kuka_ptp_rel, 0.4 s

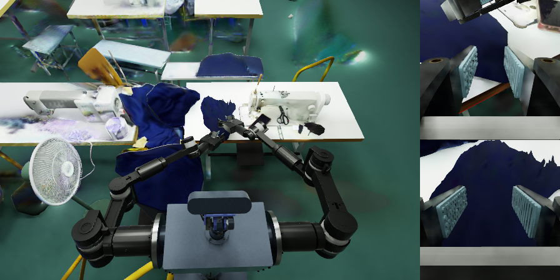R joints -18 84 -35 64 18 19, 793 -97 65, 77 33 -55, 40 -91 1, 51. L joints 19 91 -50 147 -27 125, 676 -77 63, 72 -46 -51, -49 -87 8, 30. Camera -136 38 1234, 55 -3 -84, -3 -100 2

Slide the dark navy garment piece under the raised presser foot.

R: PTP_REL {A1 -2.20, A2 3.79, A3 6.75, A4 10.13, A5 -2.89, A6 -12.03}
R: GRIP(26.6)
L: PTP_REL {A1 2.56, A2 6.06, A3 7.76, A4 4.44, A5 2.44, A6 -2.25}
L: GRIP(0.0)
